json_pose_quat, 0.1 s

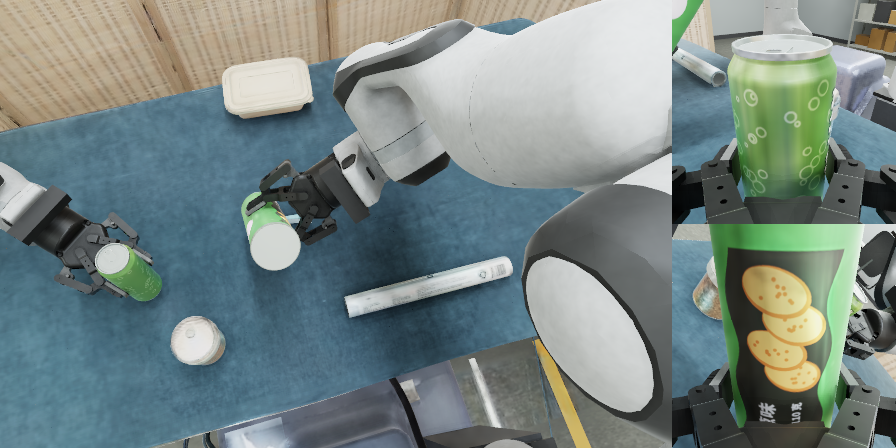R 451 59 140, -25 89 -38, 60 45 66, 63. L 426 294 95, -62 -74 -27, -78 63 5, 53. Camera 165 -6 776, 39 -6 -92, -18 -98 -1
{"right": {"position": [0.451, 0.059, 0.140], "rotation": [0.279, -0.208, -0.805, -0.481], "gripper": 0.063}, "left": {"position": [0.426, 0.294, 0.095], "rotation": [0.555, 0.357, -0.711, 0.242], "gripper": 0.053}}

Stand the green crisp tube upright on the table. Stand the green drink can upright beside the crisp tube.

{"right": {"position": [0.439, 0.065, 0.158], "rotation": [0.297, -0.245, -0.786, -0.484], "gripper": 0.023}, "left": {"position": [0.426, 0.296, 0.110], "rotation": [0.559, 0.334, -0.714, 0.258], "gripper": 0.013}}
